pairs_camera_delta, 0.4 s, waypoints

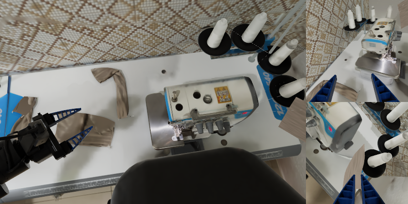R 473 44 525, -30 -26 92, 53 -84 -7, 9. L -191 50 546, 76 -46 45, 57 81 -15, 56. Camera 846, 0 -33 -94

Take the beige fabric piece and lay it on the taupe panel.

R: position x=-77 y=-57 z=-85 rotation rx=+9.1 ry=-3.4 rz=-25.8 grip=-9 | L: position x=+0 y=+0 z=+0 rotation rx=+0.0 ry=+0.0 rz=+0.0 grip=-1
